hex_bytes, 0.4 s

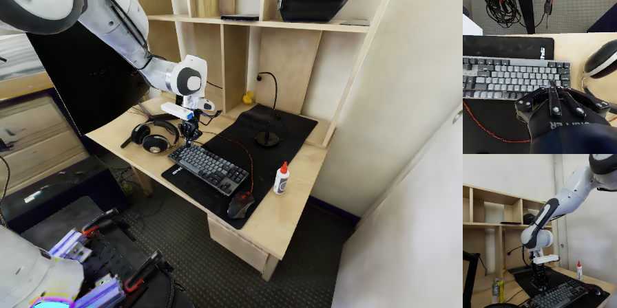R -192 483 630, -20 95 -25, -80 -1 60, 0. Camera 555, 0 65 76, 100 1 0

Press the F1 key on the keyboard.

6E488B7D87FA816802FEE
